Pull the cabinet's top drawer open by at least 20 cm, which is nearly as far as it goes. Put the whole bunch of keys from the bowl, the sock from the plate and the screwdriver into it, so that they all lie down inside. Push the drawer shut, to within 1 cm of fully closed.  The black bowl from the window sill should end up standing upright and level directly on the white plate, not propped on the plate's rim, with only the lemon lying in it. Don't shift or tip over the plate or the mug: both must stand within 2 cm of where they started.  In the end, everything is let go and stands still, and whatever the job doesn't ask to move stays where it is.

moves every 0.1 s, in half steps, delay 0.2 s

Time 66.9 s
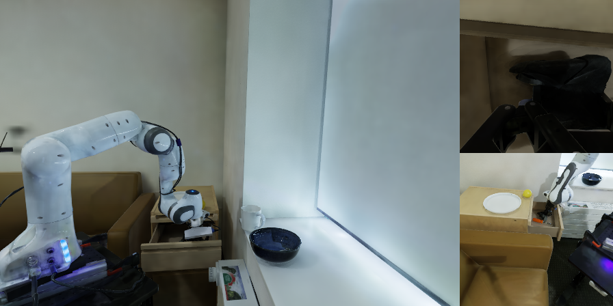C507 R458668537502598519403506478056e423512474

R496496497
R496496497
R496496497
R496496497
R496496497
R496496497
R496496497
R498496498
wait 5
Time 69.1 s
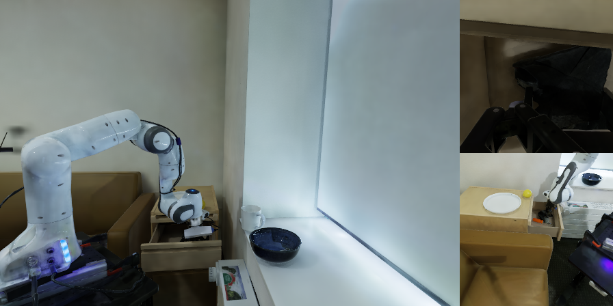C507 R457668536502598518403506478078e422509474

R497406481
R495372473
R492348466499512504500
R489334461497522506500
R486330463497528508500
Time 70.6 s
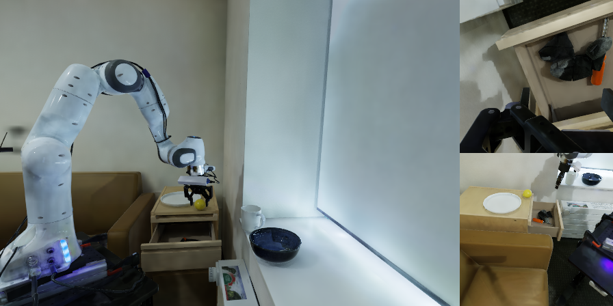C507 R467596518504599510404501526077e401457451

R537470462501520504500
R543476463502520502500
R552478461502520502500
R563476455502522502500
R555480467504516503500
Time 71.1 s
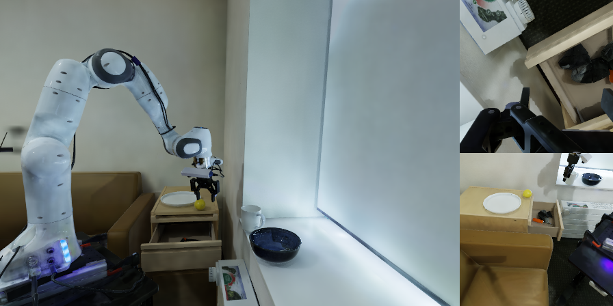C507 R474591509504600508408501539077e399453446

R561482466504516503500
R565484465504518503500
R573486458504520503500
R560490470504516503500
R565494469504516503500
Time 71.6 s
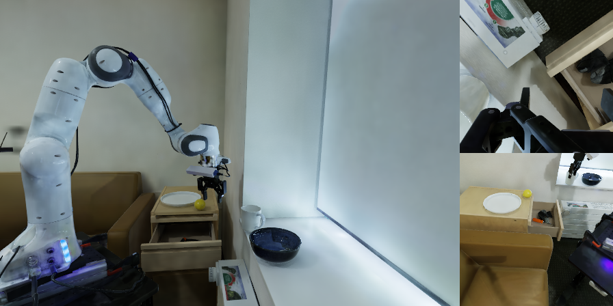C507 R485587497504600506414500552077e401453442

R569496468502516502500
R580498462502518502500
R570502474502514502500
R574506471502514502500
R577508469504516503500
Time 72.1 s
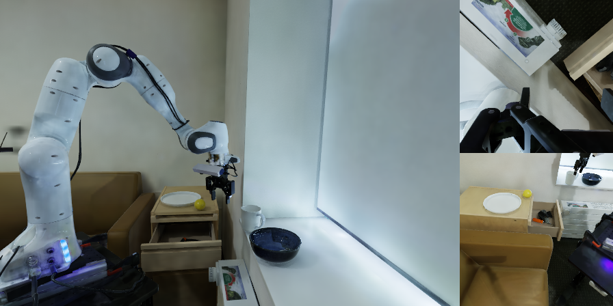C507 R494584487504600505420500560077e403454440

R584508460504518503500
R572508472504514503500
R577508469502514502500
R579508470502516502500
R586508463502518502500
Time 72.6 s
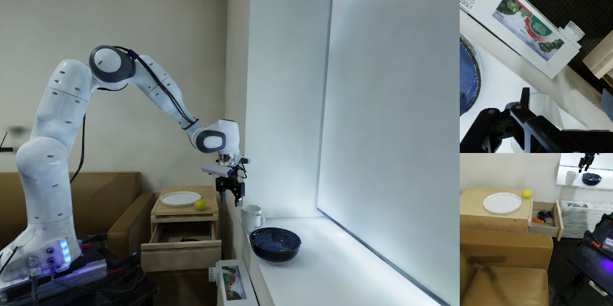C507 R505583477503600504427499569077e408456439

R574510475502514500500
R577510469504514501500
R581510468504516501500
R589508459502518502500
R576510471502514502500
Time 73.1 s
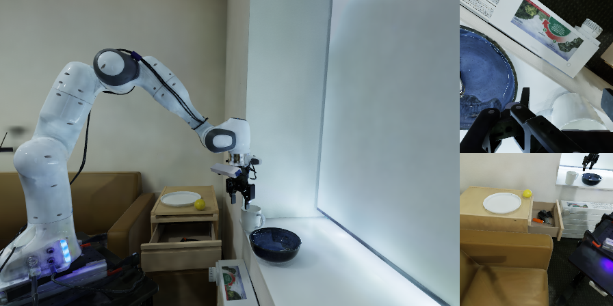C507 R514582469502600502435500576077e412459439

R579510470502514502500
R581512468504516501500
R591512460504518501500
R577514469504514501500
R579514466502514500500
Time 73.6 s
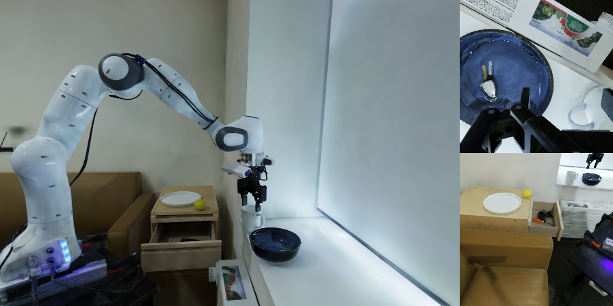C507 R525581459501600501444500583077e418463438

R583514466502516502500
R588512463502516502500
R578514472504512501500
R574518475504512501500
R566520482504510501500
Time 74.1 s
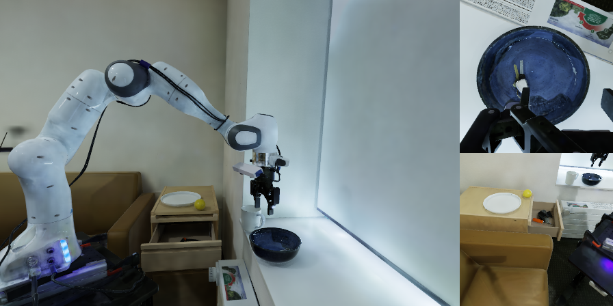C507 R536579448500600499454501589077e425470436

R562518485504508501500
R557518490504506501500
R550518493504506499500
R545520496504504499500
R541520497504504499500
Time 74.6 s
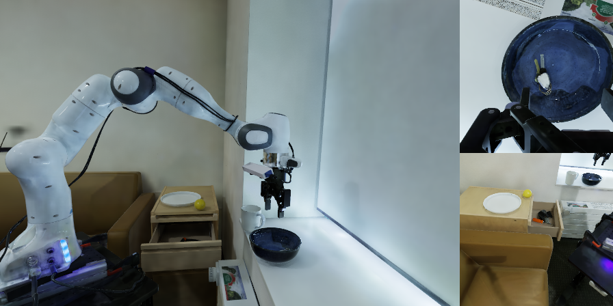C507 R543579443499600498459501591077e429475435

R537520499506504499500
R537520499506504501500
R537518499506502501500
R532520502
R530520505
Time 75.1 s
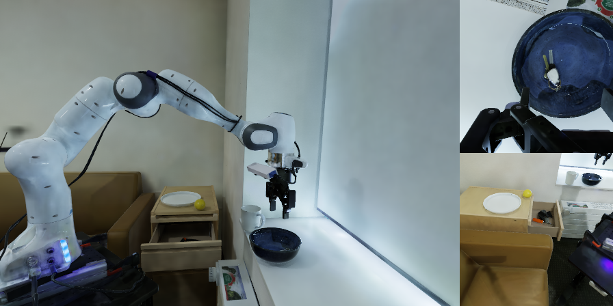C507 R546579441499600498462501592077e431477434

R525522511
R520522512
R518520511
R518520511
R517518509
